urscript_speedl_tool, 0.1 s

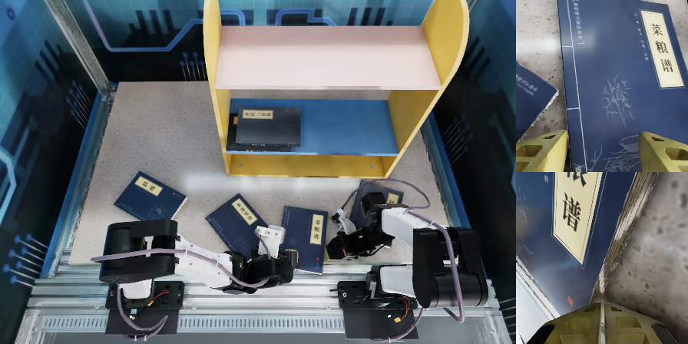R 187 934 269, -66 74 -15, 72 68 15, 0. L 60 923 280, 49 65 58, 87 -36 -33, 46. Camera 945, -1 86 50, 100 1 0

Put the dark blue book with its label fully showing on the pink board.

speedl(in_tool([0.000, 0.000, 0.000, 0.00, 0.00, 0.00]), a=5) # right
rq_move(255) # right
speedl(in_tool([0.068, -0.006, -0.049, 0.06, 0.10, 0.06]), a=5) # left
rq_move(128) # left
